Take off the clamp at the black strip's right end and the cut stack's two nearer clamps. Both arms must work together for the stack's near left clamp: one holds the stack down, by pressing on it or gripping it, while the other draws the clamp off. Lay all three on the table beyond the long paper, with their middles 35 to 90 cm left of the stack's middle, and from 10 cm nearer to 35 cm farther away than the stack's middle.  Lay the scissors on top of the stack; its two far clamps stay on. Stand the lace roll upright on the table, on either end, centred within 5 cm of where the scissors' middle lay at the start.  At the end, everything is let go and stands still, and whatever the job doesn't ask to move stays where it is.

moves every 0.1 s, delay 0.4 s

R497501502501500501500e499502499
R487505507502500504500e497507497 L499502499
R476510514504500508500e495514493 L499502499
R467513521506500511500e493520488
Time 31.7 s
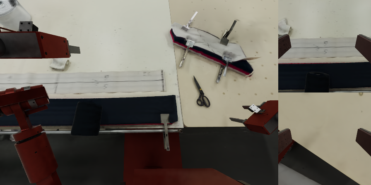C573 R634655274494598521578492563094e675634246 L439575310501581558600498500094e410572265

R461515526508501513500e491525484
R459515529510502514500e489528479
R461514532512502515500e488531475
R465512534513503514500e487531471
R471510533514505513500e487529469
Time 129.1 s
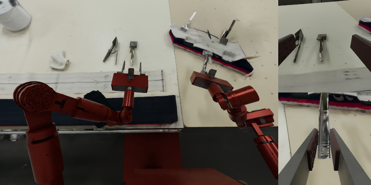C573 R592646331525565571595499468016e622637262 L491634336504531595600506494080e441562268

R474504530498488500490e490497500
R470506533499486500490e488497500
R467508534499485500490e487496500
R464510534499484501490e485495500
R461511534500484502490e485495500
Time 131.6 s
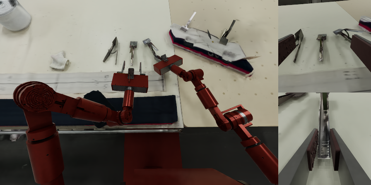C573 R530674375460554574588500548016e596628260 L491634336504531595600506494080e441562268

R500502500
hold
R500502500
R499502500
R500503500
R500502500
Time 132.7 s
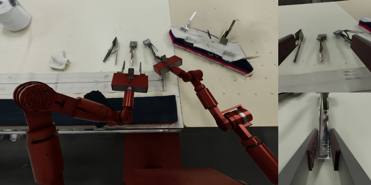C573 R530676375460554574588500548016e596628260 L491634336504531595600506494080e441562268

R500502500
R500502500
R500503500
R500503500
R500503500
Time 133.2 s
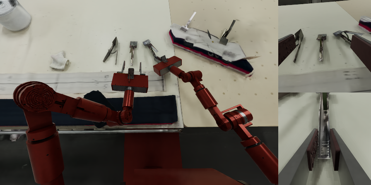C573 R530677375460554574588500548016e596627260 L491634336504531595600506494080e441562268

R500503500
R500503499
R500500500
hold
hold
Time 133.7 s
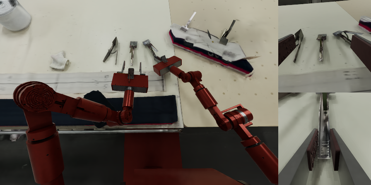C573 R530677376460553574588500548016e596626260 L491634336504531595600506494080e441562268

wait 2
R500501500500500500540
R500500500500500500540
R500500500500500500540
R500501500500500500534
R500500500500500500517
R500500500500500500505
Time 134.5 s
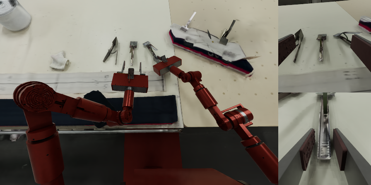C573 R530677376459553574588500548036e595626260 L491634336504531595600506494080e441562268

hold
hold
hold
R506482489
R511465479
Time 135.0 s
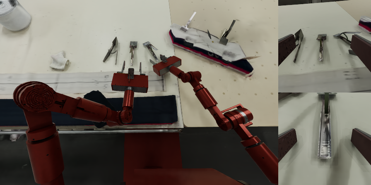C573 R529677375459553574587499548080e596628259 L491634336504531595600506494080e441562268

R525463480502500500500
R533465487504500502500
R536465491505500503500
R535464492505500503500
R535463492505501503500
R535463491506501503500e528510499
R535463491506500503500e530508501
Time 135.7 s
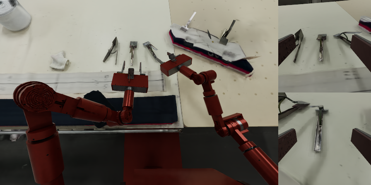C573 R539659368458549576587500549080e603642253 L491634336504531595600506494080e441562268

R535463492505500502500
R534462492505500503500
R534462492506500503500
R535462492506500503500
R535461492505500503500
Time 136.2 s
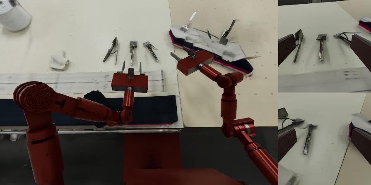C573 R559637363456538581588500548080e617648251 L491634336504531595600506494080e441562268

R521478496503500501500
R506494499
hold
hold
hold
